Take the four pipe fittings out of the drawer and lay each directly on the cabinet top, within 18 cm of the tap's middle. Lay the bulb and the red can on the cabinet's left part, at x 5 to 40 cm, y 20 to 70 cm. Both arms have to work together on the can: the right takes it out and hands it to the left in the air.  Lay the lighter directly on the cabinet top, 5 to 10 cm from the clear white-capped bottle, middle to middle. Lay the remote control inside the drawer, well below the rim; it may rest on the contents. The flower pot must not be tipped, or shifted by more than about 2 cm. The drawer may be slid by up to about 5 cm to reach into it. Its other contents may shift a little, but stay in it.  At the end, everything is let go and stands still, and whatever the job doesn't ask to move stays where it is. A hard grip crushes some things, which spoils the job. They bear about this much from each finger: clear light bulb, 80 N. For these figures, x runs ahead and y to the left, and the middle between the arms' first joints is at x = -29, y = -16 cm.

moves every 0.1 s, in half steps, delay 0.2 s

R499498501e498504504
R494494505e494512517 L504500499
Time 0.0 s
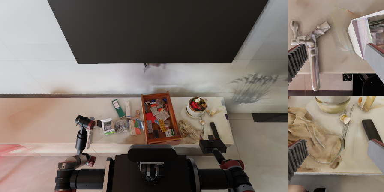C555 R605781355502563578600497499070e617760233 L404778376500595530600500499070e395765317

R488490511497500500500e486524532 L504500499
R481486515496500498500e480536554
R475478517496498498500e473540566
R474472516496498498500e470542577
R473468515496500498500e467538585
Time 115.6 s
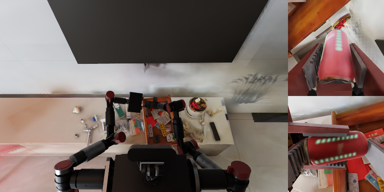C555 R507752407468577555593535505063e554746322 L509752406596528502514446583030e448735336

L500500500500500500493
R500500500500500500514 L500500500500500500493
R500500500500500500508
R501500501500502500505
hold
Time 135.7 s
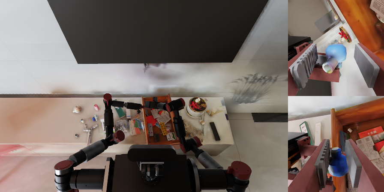C555 R507753407468577555594534506018e559746326 L507755401598519495487583555045e447736335

hold
L500500500501500499493
L499502501500500500493
L500500500500500500486
L500500500500500500486
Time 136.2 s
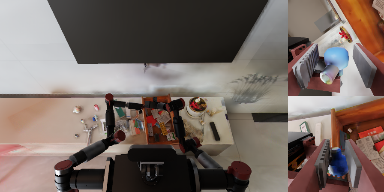C555 R507752407468577555594534506018e558745326 L509755401598519495487582555041e448736335

L500500500500500500486
L500500500500500500486
L500500500500500500486
L500500500500500500486
L500500500500500500493
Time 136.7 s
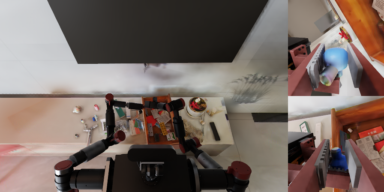C555 R507752407468577555594534506018e557745325 L509755401598519495487583555026e448736335

L500500500500500500493
R500500500500500500514 L500500500500500500493
R500500500500500500514
R500500500500500500508
hold
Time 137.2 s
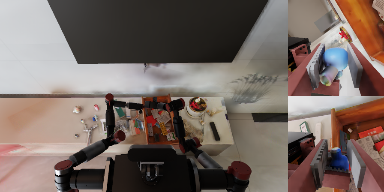C555 R507752407468577555594534506026e557745326 L509755401598519495487583555026e448736335

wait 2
R503490500 L500496500
R504482499 L500492500
R504478499 L500492500
R504480499 L500492500
R503484500 L500494500
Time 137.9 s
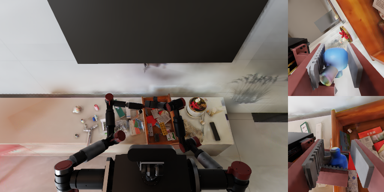C555 R507750406468578555594534506031e557744326 L509754401598519495487583555026e448735335

R503480500 L497490500
R504474499 L494486500
R504472499 L494486500
R503478500 L497490500
R503478500501500499524 L493486501e507484505
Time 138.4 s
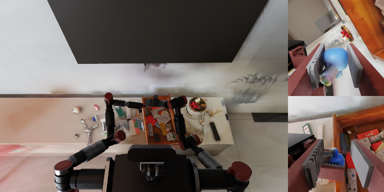C555 R509745406468578555594534506031e557741329 L509751401598519495487582555026e449734335

R504474499500498500524e489486502 L487480501e508482506
R503482500500498500515e487490498 L493486501
R500494500 L499496501
hold
hold
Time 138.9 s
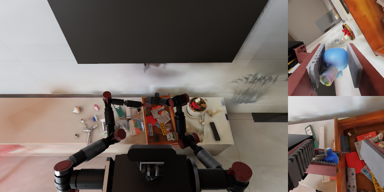C555 R510740406468577554594535506054e555738330 L507748401598519495487582555026e449732336

hold
L474516505501498507490e490504504
L400556519503494533490e461512517
L299596533502490561490e424520533
L210608529496482580490e391522541
L140590509488472596490e368522537
L281542496491480558490e420512520
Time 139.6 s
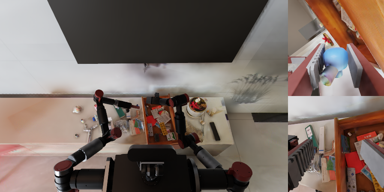C555 R509740406468577555594534506054e555738330 L477762405588548500459574554025e439735340

L276514473487474553490e417506514
L191494437477460576490e381502515
L295486455485472549490e418500508
L344470446486474538490e432496503
L322456425483466543490e421494500
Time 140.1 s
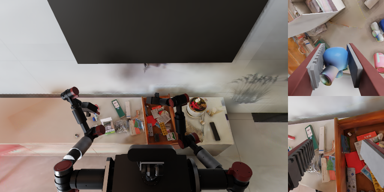C555 R510740406468577555594534506054e555738330 L404769399540591507411537527025e411737346

L368460440489472532490e439494499
L453484476497488511490e477498499
L492498497
hold
hold
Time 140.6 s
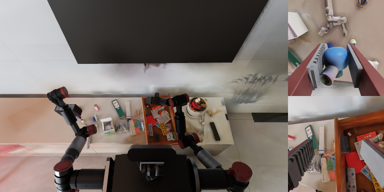C555 R510740406468577555594534506054e555738330 L376762387516599503401516507025e399737346

hold
L493516501500500503490e497508494
L473560506497496508490e494530479
L452610507495494513490e489554461
L436644496495494515490e485568446
L431650485495494518490e484568439
L439628478494496517490e487556444
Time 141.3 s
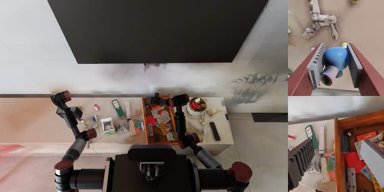C555 R510740406468577555594534506054e555738330 L369778388509600502400509504025e397743341

L460582480495498510490e490534463
L483532491e496514484
L496506498
hold
hold
